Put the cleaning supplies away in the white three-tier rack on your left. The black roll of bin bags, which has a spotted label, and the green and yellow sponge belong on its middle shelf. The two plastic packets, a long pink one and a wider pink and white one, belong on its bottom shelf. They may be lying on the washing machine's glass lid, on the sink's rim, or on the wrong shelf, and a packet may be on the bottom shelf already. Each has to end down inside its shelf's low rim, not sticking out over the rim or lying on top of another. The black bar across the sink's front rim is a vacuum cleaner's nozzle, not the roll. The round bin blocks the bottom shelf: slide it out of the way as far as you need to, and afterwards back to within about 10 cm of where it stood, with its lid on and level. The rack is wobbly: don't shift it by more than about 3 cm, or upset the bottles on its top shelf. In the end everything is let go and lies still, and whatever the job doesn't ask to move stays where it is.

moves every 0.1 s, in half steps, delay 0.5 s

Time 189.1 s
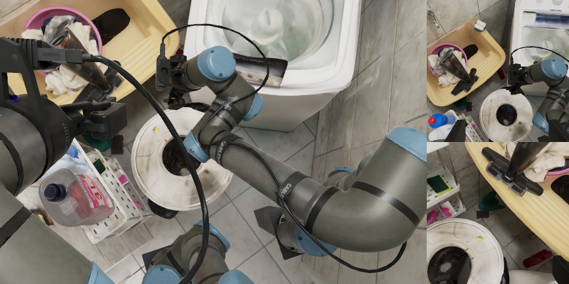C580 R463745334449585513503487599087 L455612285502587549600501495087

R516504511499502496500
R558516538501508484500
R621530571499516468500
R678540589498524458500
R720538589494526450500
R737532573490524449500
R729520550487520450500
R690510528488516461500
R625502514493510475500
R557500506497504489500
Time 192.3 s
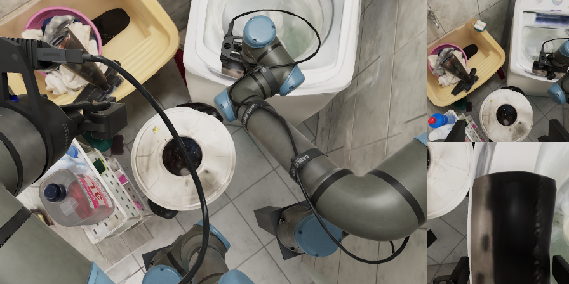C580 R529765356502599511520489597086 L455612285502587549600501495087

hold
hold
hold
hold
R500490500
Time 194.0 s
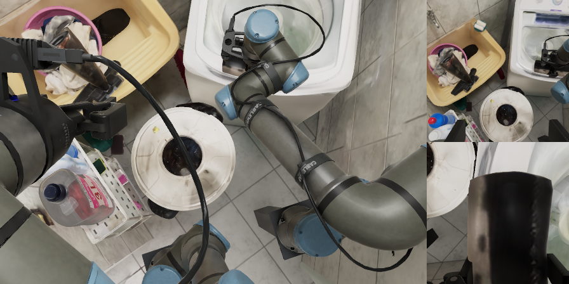C580 R529758355502599510520489597075 L455612285502587549600501495087

R444504477499516510490
R419506464497524516490
R400508450496528520490
R389506438493532523490
R381506428491534522490
R383504422488536521490
R392504421486534521490
R403502424486532519490
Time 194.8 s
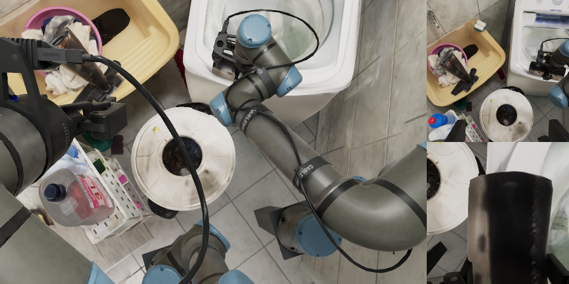C580 R517759350494599509534493594075 L455612285502587549600501495087

R420500431487526517490
R437498444488520511490
R463498464491512508490
R482500482495506503490
R495500494
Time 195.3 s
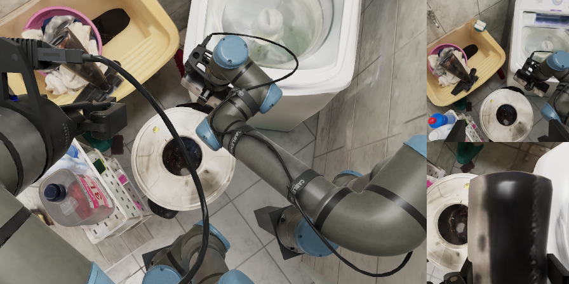C580 R494760335481598505555507583075 L455612285502587549600501495087

hold
hold
hold
R490508497499502502490
R464530489494506505490
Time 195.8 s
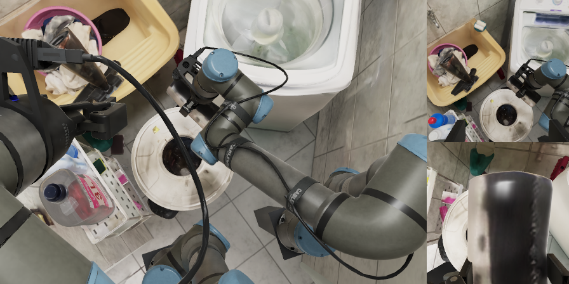C580 R484759325474597501564517575075 L455612285502587549600501495087

R429562479487514509490
R399592462478520512490
R380614446471526514490
R376630426466528515490
R382636413463528514490
R399634402462526510490
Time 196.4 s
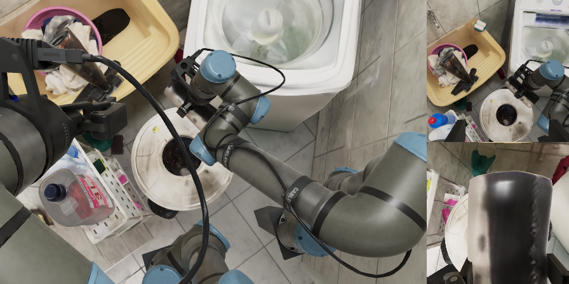C580 R480762324472596500566519573075 L455612285502587549600501495087

R418624401460524507490
R440606405465520504490
R460582424472516502490
R478552448484510499490
R492526477492504500490
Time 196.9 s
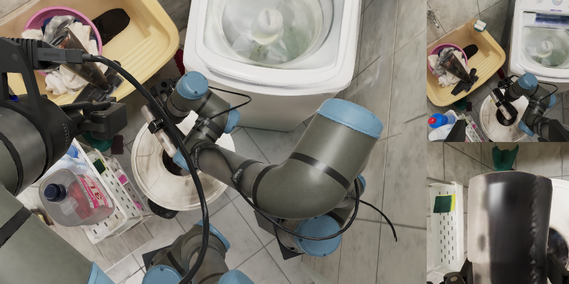C580 R451791308459589482576544548075 L455612285502587549600501495087

R500508492
hold
hold
hold
R490504497
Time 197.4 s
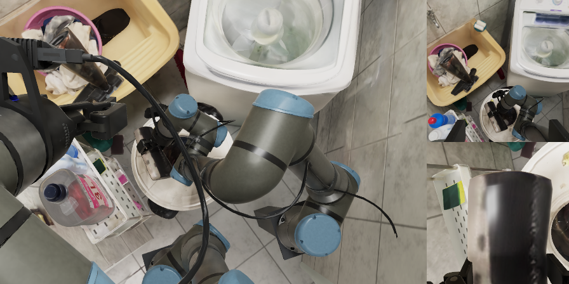C580 R442807293455584471579553530075 L455612285502587549600501495087

R462514489505498506490
R422526473509496513490
R387540452511494520490
R364548431512494524490
R354554409511494528490
R359554392510494530490
R373554380508492531490
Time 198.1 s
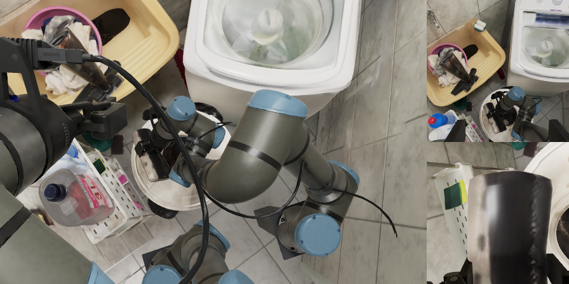C580 R438809291453583471578555531075 L455612285502587549600501495087

R394548377504492530490
R419542385500494527490
R446532405498496522490
R470522437500498515490
R488510471500498506490
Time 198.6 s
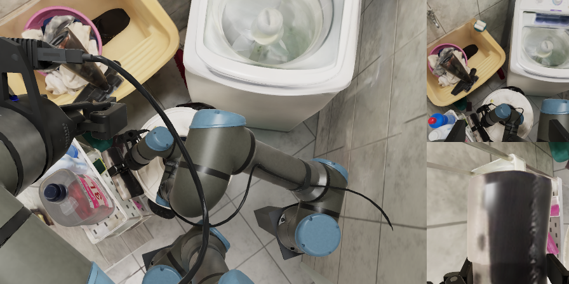C580 R405820271436573475561568541075 L455612285502587549600501495087

R496504493
hold
hold
hold
R506508495501496490490
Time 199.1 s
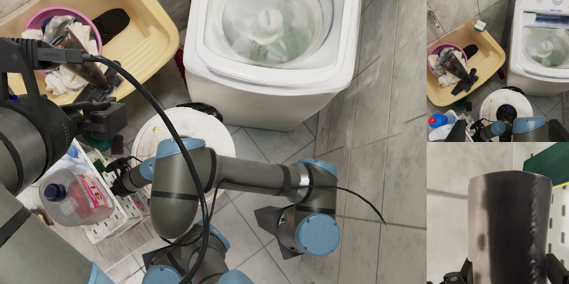C580 R393826253427562473549576543075 L455612285502587549600501495087

R509516490500492479490
R512520489502492473490
R509518490501494475490
R506520493504496480490
R503522490503496482490
R500522494504496487490
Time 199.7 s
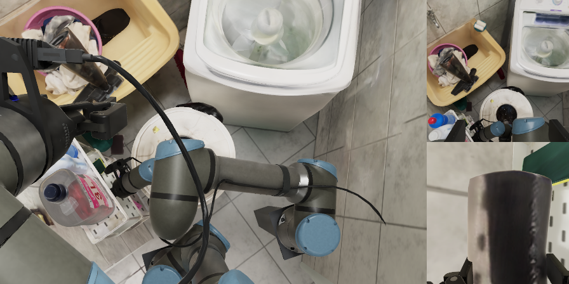C580 R394828251431566471552573544075 L455612285502587549600501495087

R499522496504498487490
R501522498503498488490
R501522498503500488490
R499512498502498492490
R499506498501500496514
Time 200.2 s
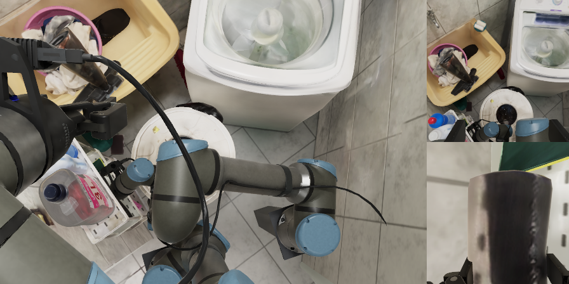C580 R396834250443577470561563547075 L455612285502587549600501495087

R499500498500500500513
R499498498500500500513
R501500498500500500507
hold
hold
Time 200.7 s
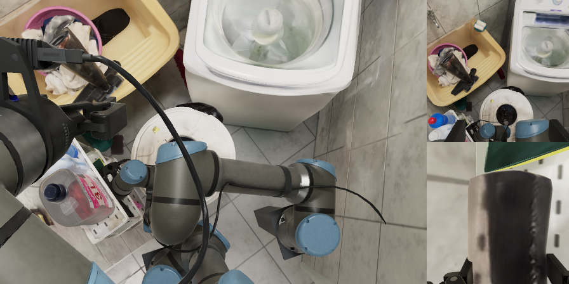C580 R396838250450582472566557549075 L455612285502587549600501495087

hold
hold
hold
hold
hold
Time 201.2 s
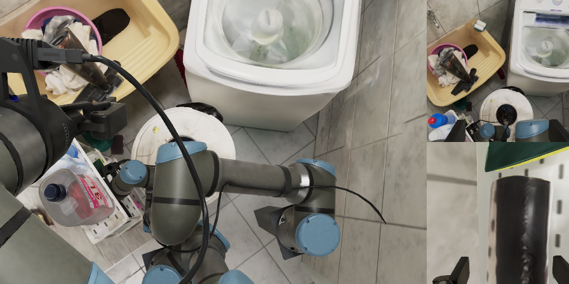C580 R396838249450582472566557549088 L455612285502587549600501495087

R502490501498500501500
R505482504495500503500
R505472504494500505500
R504470507494500505500
R505470506494500505500
R507472506493500504500
R507472506493500504500
R505470506493500504500
R503480505
R499490502
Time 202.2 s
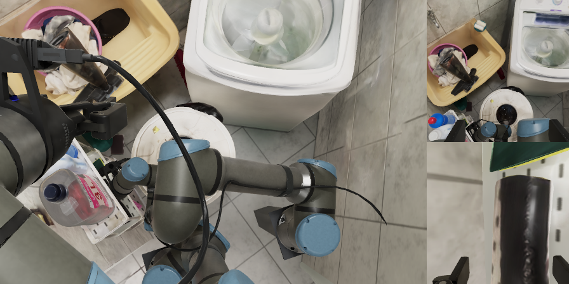C580 R397834250448580469564560547088 L455612285502587549600501495087

hold
hold
R528488533499500504500
R595466594493500510500
R659440640489500516500
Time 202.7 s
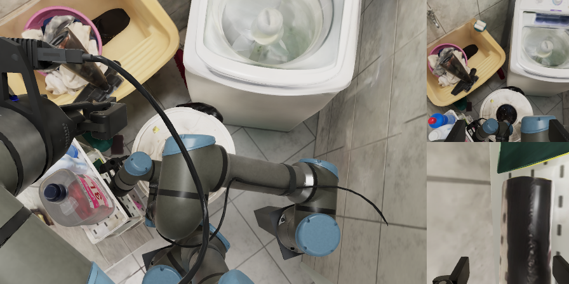C580 R398829250447577465563564544088 L455612285502587549600501495087

R653440624489502516500
R584464562495502509500
R522488517
hold
hold
hold
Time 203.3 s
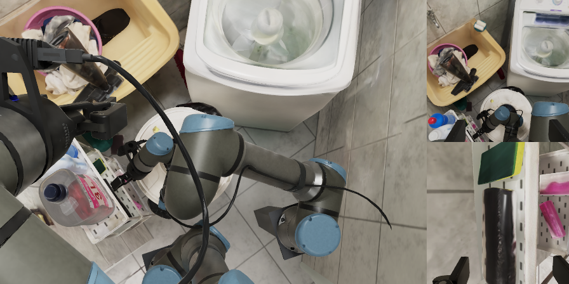C580 R420821269441571461558570541088 L455612285502587549600501495087

hold
hold
hold
hold
hold
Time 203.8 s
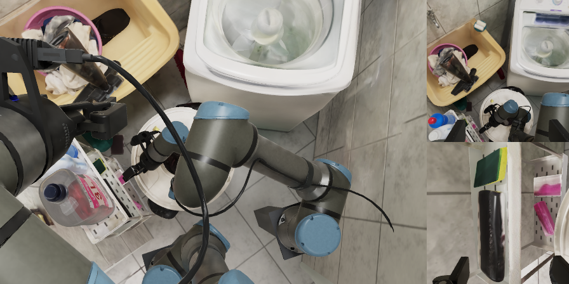C580 R423820271440570461558571540088 L455612285502587549600501495087

hold
hold
hold
hold
hold
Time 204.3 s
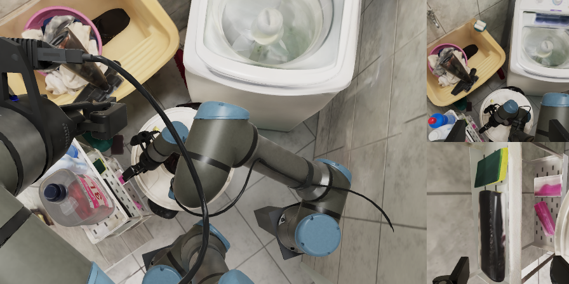C580 R423820271440570461558571540088 L455612285502587549600501495087

hold
hold
hold
hold
hold
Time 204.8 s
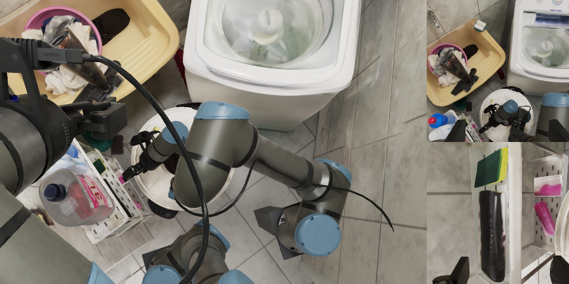C580 R423820271440570461558571540088 L455612285502587549600501495087

done
